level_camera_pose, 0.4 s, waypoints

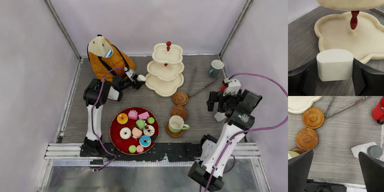R 338 709 371, -7 58 81, 100 0 8, 86. L -54 892 657, 84 1 54, 54 -1 -84, 56. Camera 963, -4 86 50, 100 4 0
R584677343493558581600500508086 L487723414584501554554499416056

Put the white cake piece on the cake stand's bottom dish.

R584677343493558581600499508086 L488718415585496552552500415050
